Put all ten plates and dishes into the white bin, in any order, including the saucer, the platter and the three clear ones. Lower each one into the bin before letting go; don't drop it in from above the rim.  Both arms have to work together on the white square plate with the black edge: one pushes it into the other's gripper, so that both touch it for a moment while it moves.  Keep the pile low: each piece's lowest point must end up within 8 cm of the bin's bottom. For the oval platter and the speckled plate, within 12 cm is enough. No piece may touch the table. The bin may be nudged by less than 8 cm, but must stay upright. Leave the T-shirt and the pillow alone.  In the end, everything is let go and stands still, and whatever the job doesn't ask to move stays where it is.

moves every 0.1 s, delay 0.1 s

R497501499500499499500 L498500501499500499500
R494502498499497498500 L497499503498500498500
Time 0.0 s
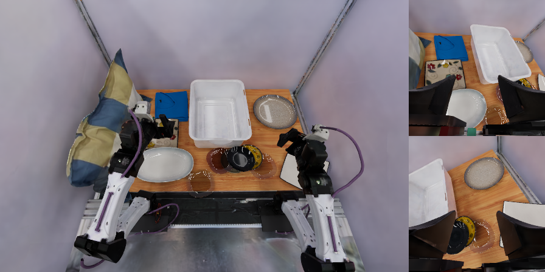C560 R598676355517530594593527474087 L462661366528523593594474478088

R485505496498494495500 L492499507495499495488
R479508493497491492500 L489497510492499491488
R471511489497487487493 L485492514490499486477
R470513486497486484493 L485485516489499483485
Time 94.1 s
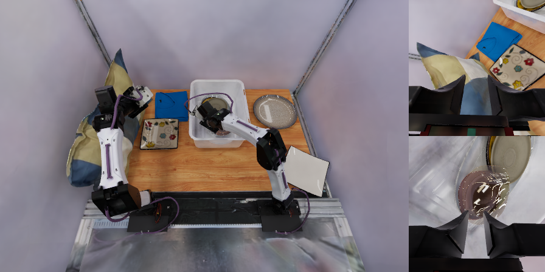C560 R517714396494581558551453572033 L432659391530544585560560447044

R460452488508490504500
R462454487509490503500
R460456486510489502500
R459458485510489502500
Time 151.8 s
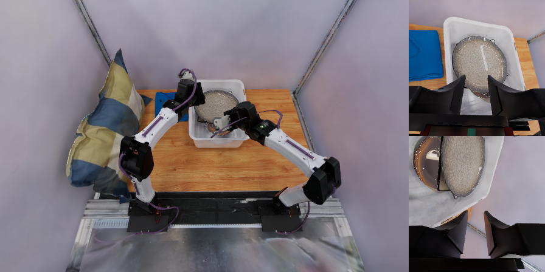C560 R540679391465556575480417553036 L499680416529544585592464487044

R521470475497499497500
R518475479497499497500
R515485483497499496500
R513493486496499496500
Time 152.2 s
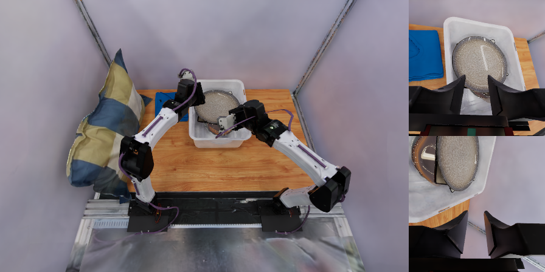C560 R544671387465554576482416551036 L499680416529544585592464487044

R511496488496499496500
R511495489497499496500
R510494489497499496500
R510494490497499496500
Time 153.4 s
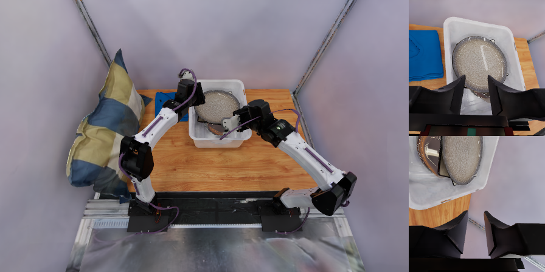C560 R548668383467558575478418553036 L499680416529544585592464487044

R497502502
R497502502
R497502502
R497501501
R498499501
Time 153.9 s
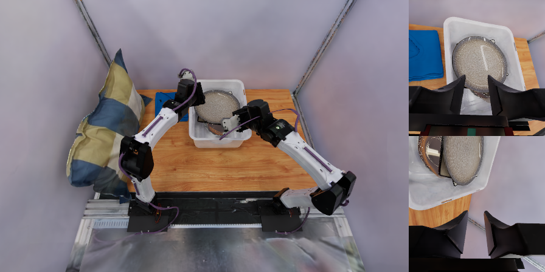C560 R548669384467559574477419554036 L499680416529544585592464487044

R499498501
R499498501
R499498501
R499498500
R500498501
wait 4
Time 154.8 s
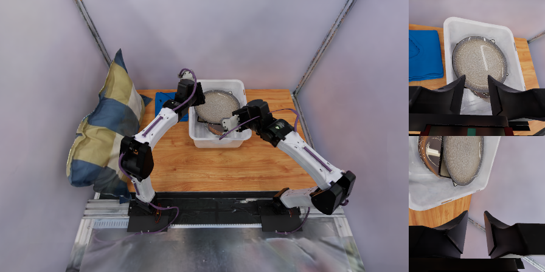C560 R547669384467558574477419554036 L499680416529544585592464487044

hold
hold
hold
hold
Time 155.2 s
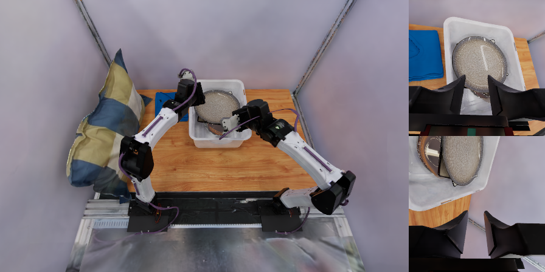C560 R547669384467558574478419554036 L499680416529544585592464487044

hold
hold
hold
hold
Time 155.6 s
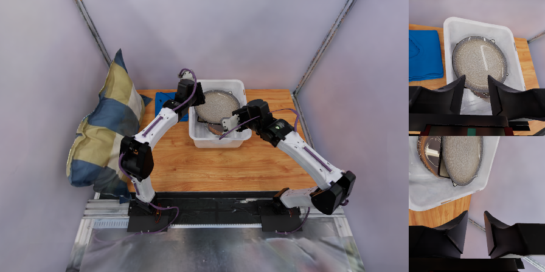C560 R547669384467558574478419554036 L499680416529544585592464487044

hold
hold
hold
hold
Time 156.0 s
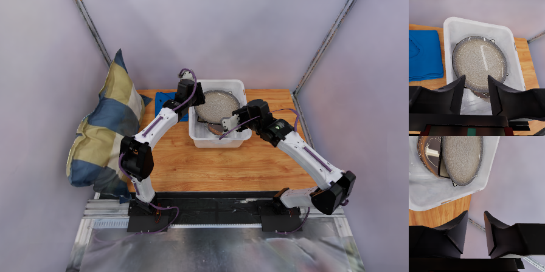C560 R547669384467558574478419554036 L499680416529544585592464487044

done
